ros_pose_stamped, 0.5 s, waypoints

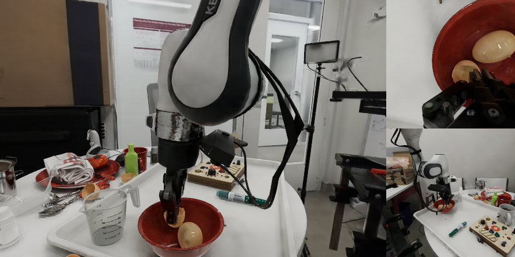R 535 144 56, 8 1 -100, -24 97 -1, 5. Camera 344 485 306, 39 -90 -18, -92 -40 2
pose: {position: {x: 0.5355, y: 0.1438, z: 0.0562}, orientation: {x: -0.123, y: 0.992, z: -0.001, w: 0.040}}
gripper: {position: 0.0050}

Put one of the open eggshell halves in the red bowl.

pose: {position: {x: 0.5354, y: 0.1441, z: 0.0562}, orientation: {x: -0.123, y: 0.992, z: -0.002, w: 0.039}}
gripper: {position: 0.0181}
